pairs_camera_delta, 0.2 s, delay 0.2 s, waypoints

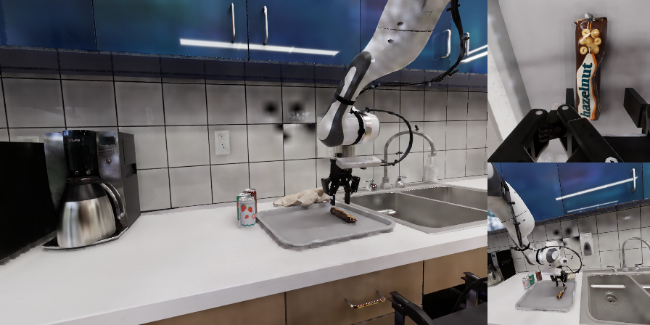R 362 149 738, 5 99 14, -99 6 -11, 54. Camera 282, -4 -100 -7

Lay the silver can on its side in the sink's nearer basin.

position x=-59 y=-49 z=-26 rotation rx=+9.5 ry=+0.1 rz=+1.3 grip=+5
